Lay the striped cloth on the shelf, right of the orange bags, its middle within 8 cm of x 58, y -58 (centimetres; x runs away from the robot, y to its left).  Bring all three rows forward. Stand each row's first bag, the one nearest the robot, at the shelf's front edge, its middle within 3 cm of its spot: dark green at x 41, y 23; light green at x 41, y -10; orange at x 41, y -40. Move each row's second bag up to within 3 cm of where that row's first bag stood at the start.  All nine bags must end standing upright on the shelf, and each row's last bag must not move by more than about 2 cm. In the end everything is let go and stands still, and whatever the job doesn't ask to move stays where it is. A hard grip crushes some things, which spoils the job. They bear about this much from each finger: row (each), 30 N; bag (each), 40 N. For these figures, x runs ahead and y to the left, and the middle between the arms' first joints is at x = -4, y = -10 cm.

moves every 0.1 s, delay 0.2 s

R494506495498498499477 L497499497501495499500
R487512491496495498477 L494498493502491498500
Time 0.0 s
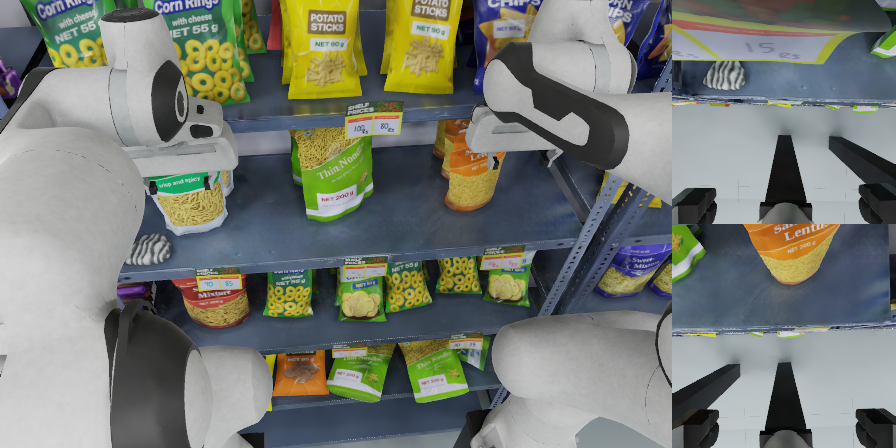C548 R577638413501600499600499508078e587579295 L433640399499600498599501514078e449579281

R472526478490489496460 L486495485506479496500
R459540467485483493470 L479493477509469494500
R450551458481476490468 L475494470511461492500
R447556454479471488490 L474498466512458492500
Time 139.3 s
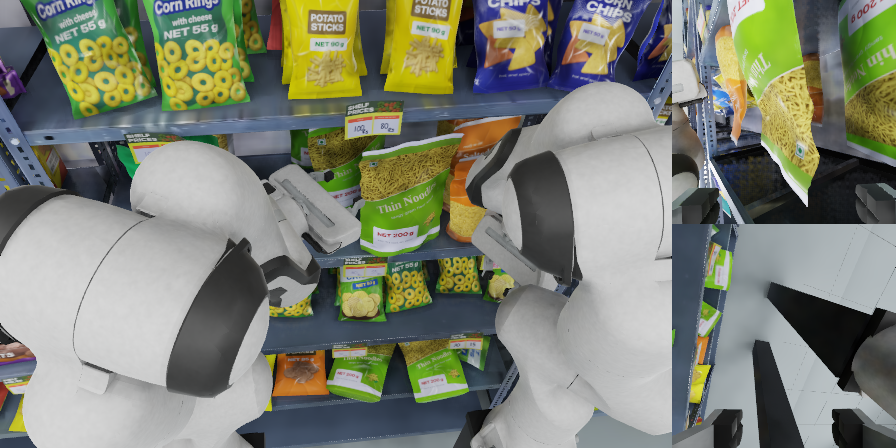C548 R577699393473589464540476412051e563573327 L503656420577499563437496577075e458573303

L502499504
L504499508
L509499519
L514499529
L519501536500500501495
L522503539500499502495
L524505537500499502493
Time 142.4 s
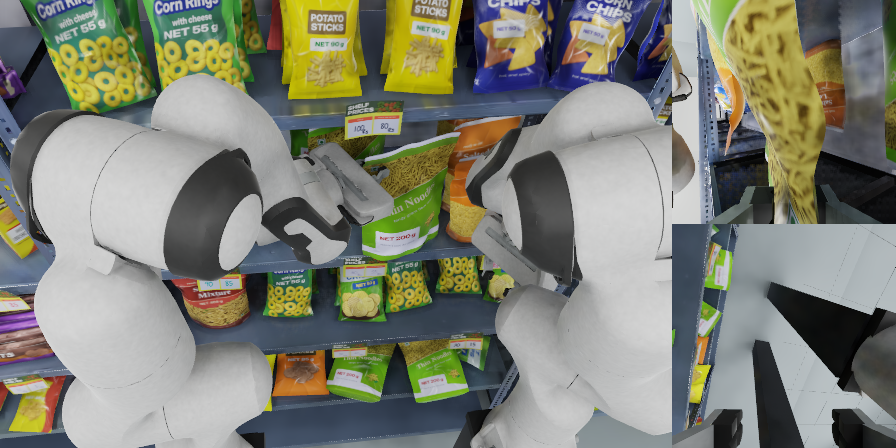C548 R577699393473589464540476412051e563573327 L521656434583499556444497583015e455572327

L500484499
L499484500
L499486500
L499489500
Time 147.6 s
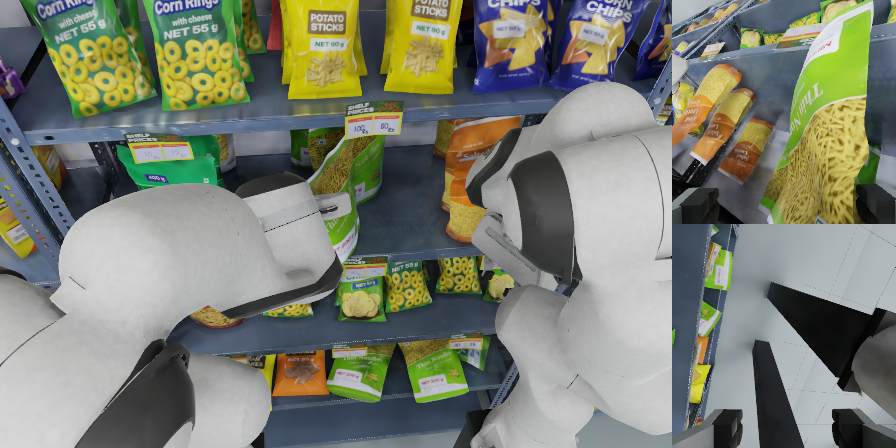C548 R577699393473589464540476412051e563573327 L489659412550547573415545529075e447576286

L500516500496501501500
L500515500496501502500
L500514500497501502500
L501513500497501501500
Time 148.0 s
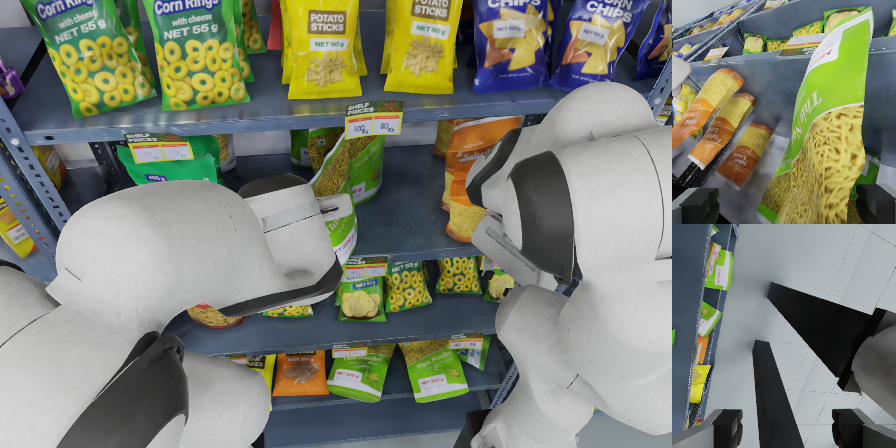C548 R577699393473589464540476412051e563573327 L490660411550549572416546527075e446576288

L501509501
L501505501
hold
L501496502
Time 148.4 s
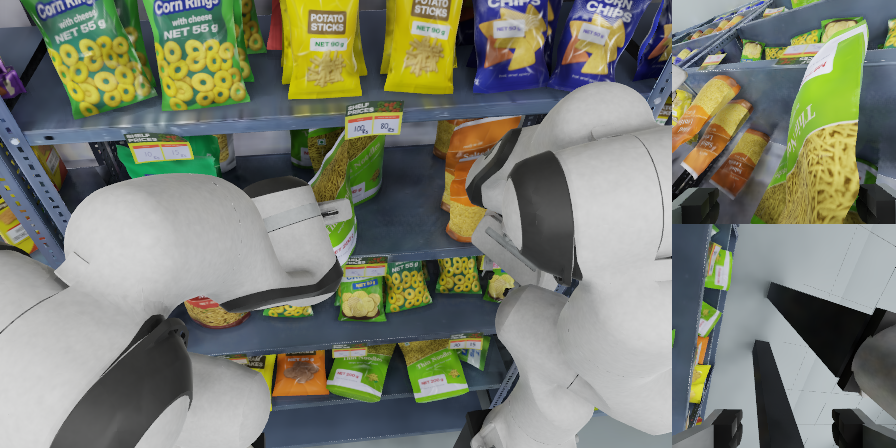C548 R577699393473589464540476412051e563573327 L490664411550552570415547525075e447575290

L501495502
L501496502
L500497501
hold
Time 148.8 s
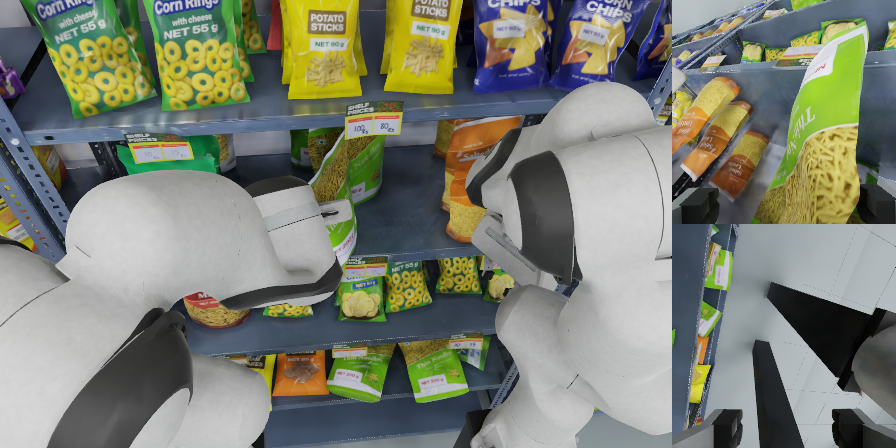C548 R577699393473589464540476412051e563573327 L490664411550552569415547526075e446575291

hold
hold
L499498500503500502500
L497496501505501504500
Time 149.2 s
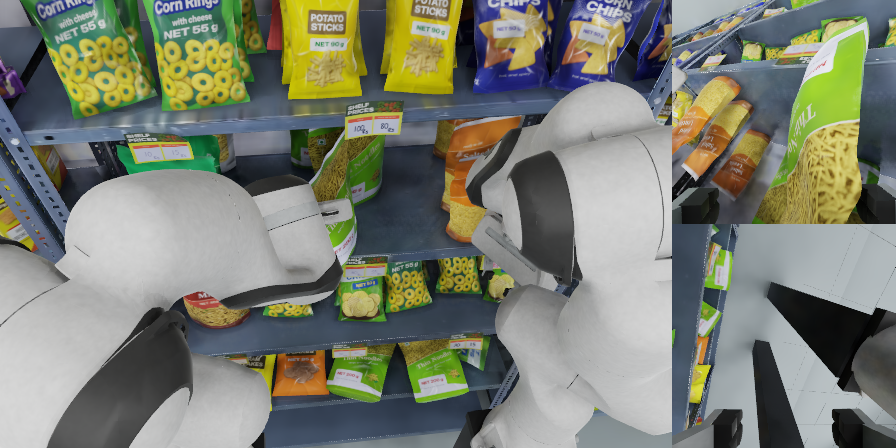C548 R577699393473589464540476412051e563573327 L490664411550551570415546527075e446575291

L494494503510501507500
L491491505514500510500
L489488508518500513496
L488485509521500514500
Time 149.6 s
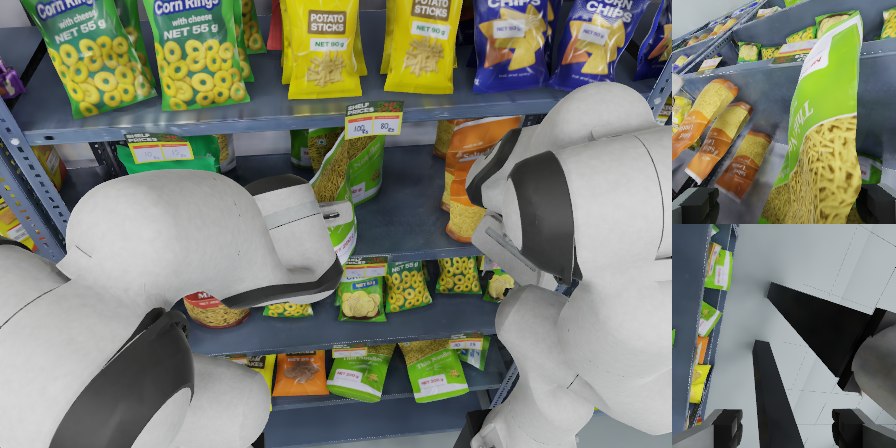C548 R577699393473589464540476412051e563573327 L490664412550551570414540531075e448575291

L489482510522500515493
L490482510523500515500
L492482509521499514493
L493484508520499513493
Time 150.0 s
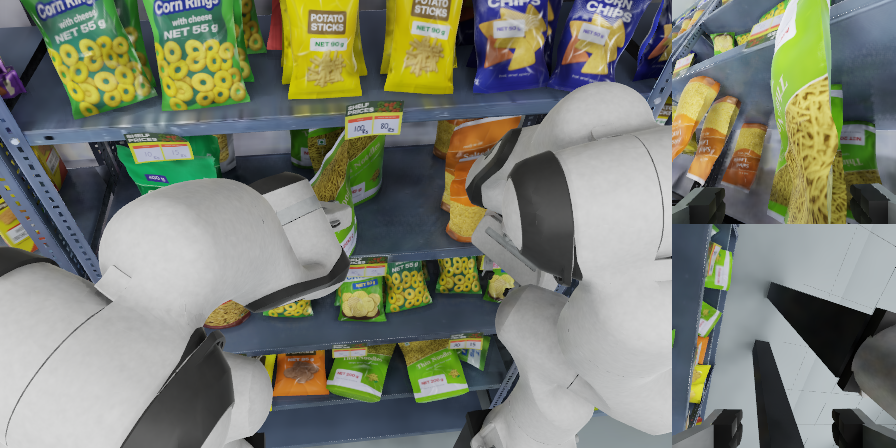C548 R577699393473589464540476412051e563573327 L488661415545544577411520540067e455577288

L493487505515498510493
L494490503511498507493e529518479
L494493501507497504495e523515483
L494496500504497502493
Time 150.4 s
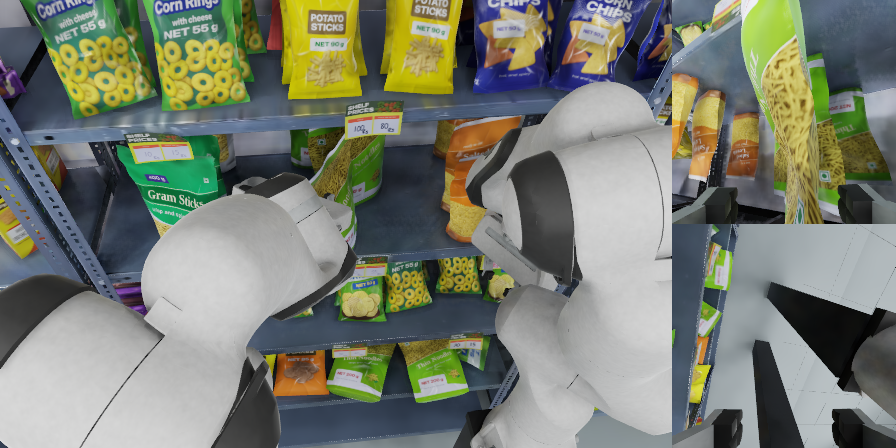C548 R577699393473589464540476412051e563573327 L488657418541537583410501544053e462579284

L493497499503497500494
L494498499502497499493
L494499498502497499505
L494499498502497499500
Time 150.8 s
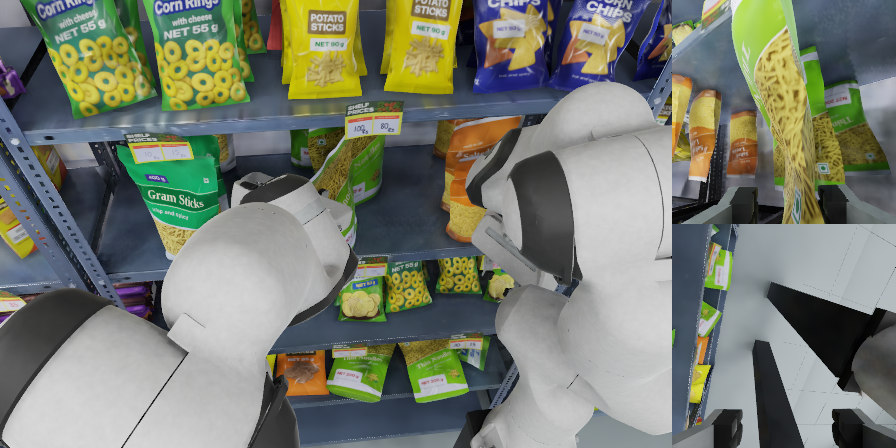C548 R577699393473589464540476412051e563573327 L487656418541535584410497544036e465581282

L496500497
L497500497
L498500498500499500495
L500500499499500500495
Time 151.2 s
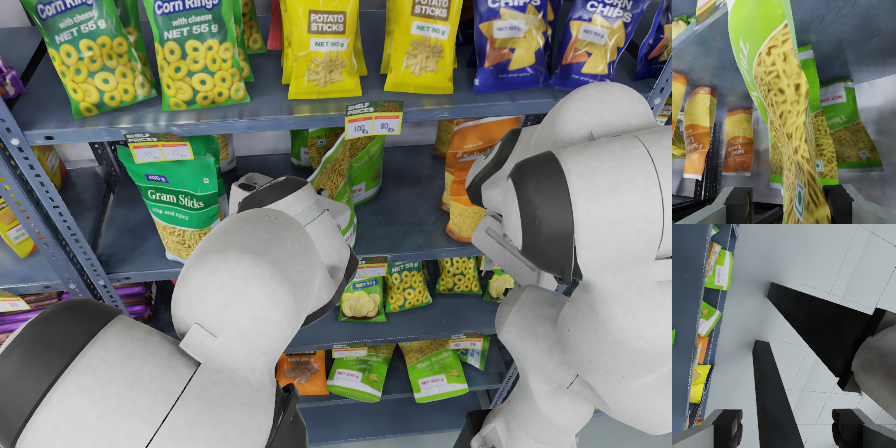C548 R577699393473589464540476412051e563573327 L486656418539534586409497542038e467582281

hold
hold
hold
hold
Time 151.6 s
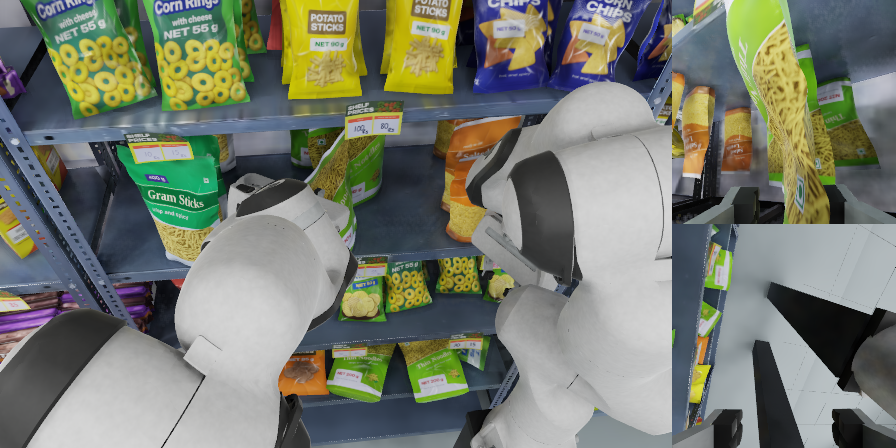C548 R577699393473589464540476412051e563573327 L486655418538533586409496542031e468583280

L501501500
L501501500499500500495
L501501500499500500495
hold
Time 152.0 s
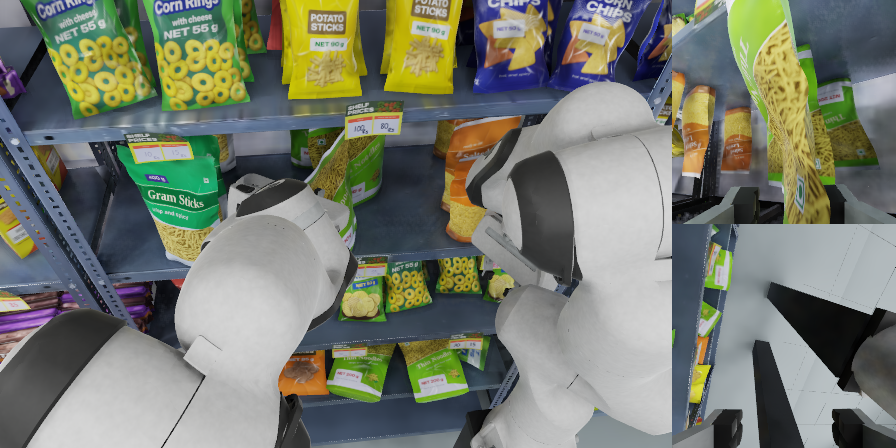C548 R577699393473589464540476412051e563573327 L486655418538533586409497541030e468583280

hold
L502501500
L502501500
L502501500
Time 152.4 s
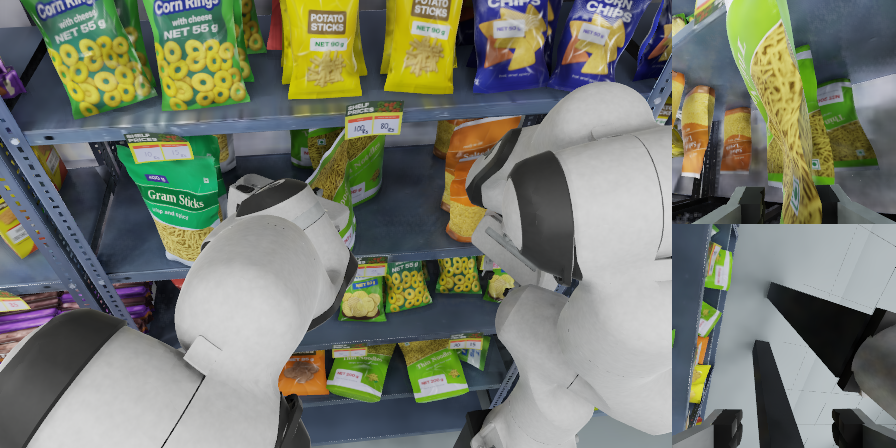C548 R577699393473589464540476412051e563573327 L486655418538533586409497541025e468583280

L502501500499501500495
L502501500500501500495
L501501501500501500493
L500501501500500500493
L500501501500500500495
L500501501500500500495
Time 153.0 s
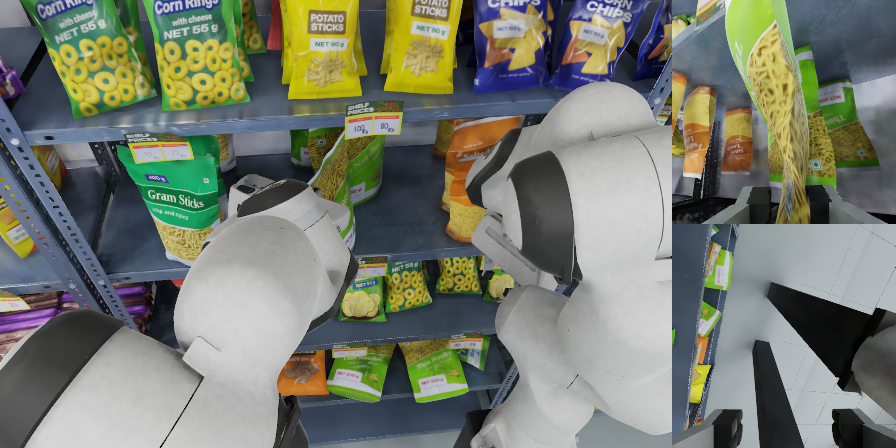C548 R577699393473589464540476412051e563573327 L486656417538534586409497542017e467583279

hold
hold
hold
hold
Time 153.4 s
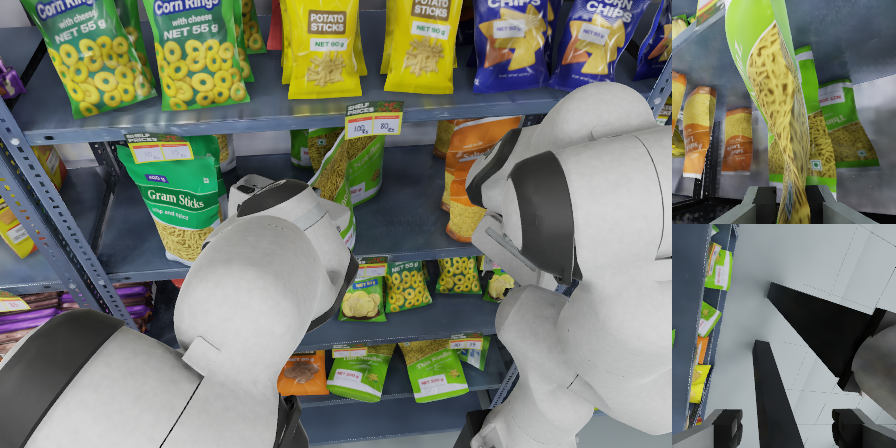C548 R577699393473589464540476412051e563573327 L486656417538534586409497542012e467583279

hold
L500493501
L500486501
L500486501
L501488501
L501490500
L501492500
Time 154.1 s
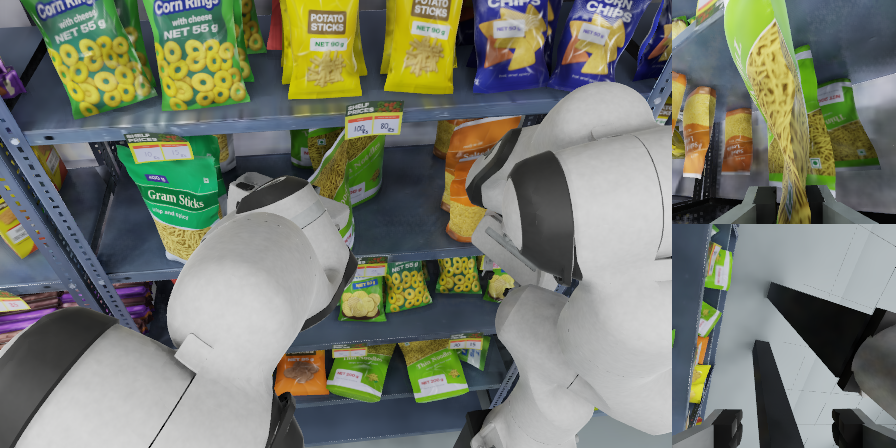C548 R577699393473589464540476412051e563573327 L486654418538534586409496542012e466583280

L501492500
L500492500
L500493500
L500494499
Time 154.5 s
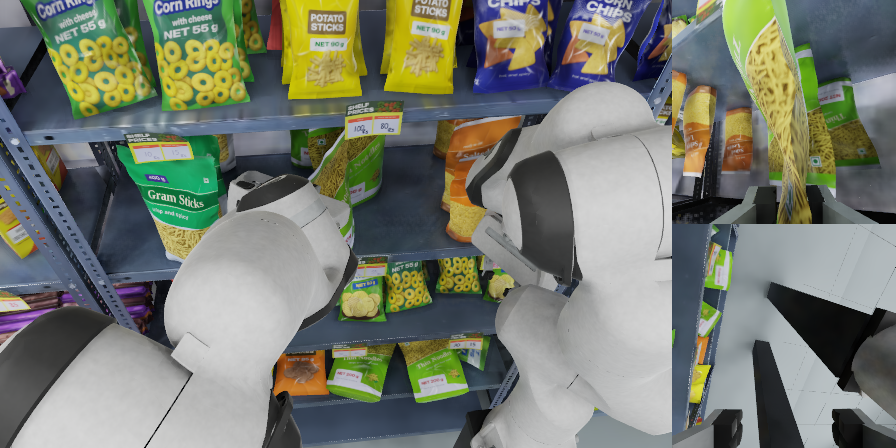C548 R577699393473589464540476412051e563573327 L486654418538534586409497542012e466583280

L500496499
L500497499
L499498499
L499498499
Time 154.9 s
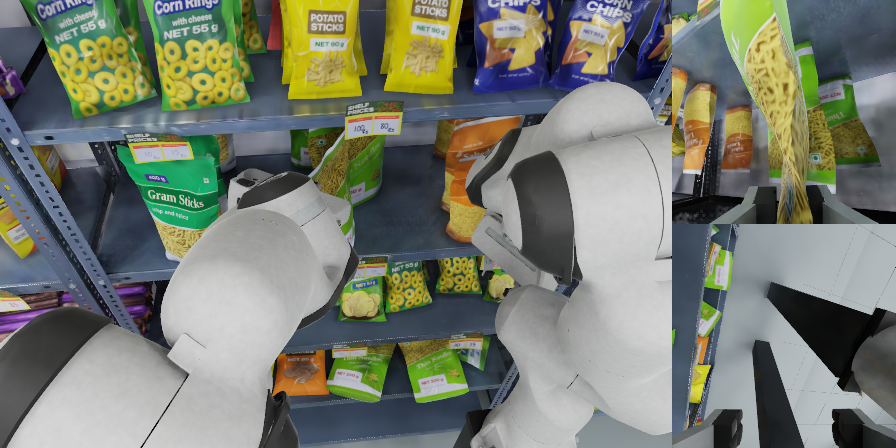C548 R577699393473589464540476412051e563573327 L486653418538534586409497542012e466583280

L499498498
L499498499
L499498499
L499498499
L499498499
L499499499
hold
L499501499
L499502499
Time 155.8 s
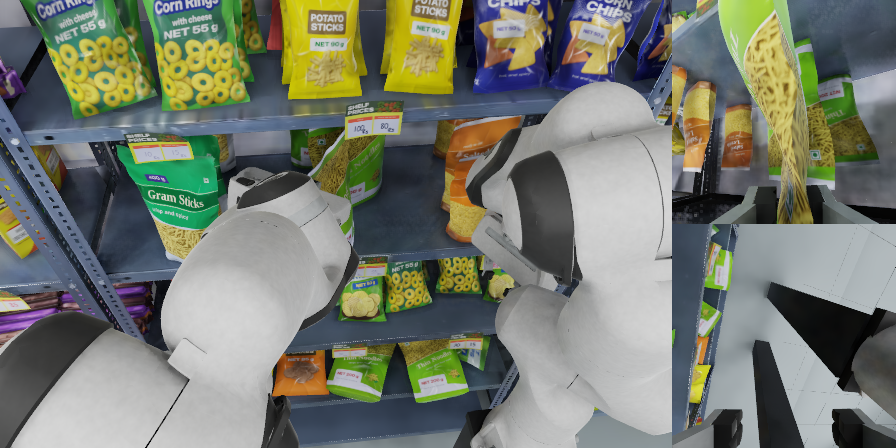C548 R577699393473589464540476412051e563573327 L486652418538533586409497542012e466583279

L499502499
L499502499
L499502499
hold
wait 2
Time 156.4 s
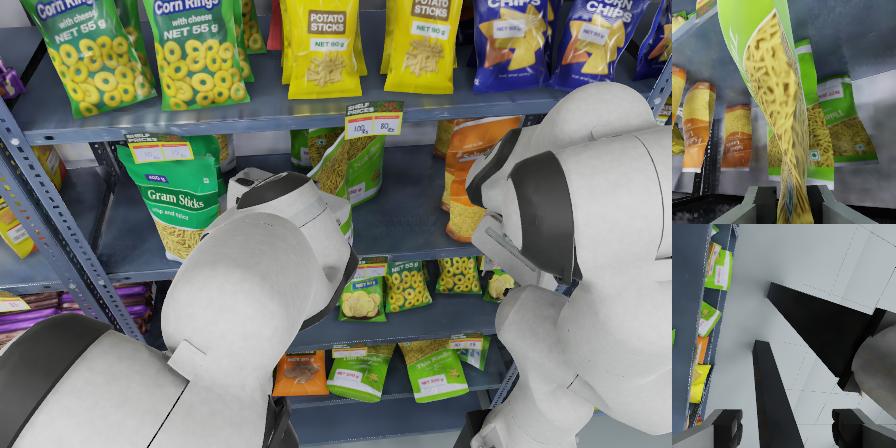C548 R577699393473589464540476412051e563573327 L486652418538534586409497541012e466583279

hold
L501498500500502500500
L501495501
L504492505500507500500
L506489510500511499500
L509490518500516498500
L511495524499520498500
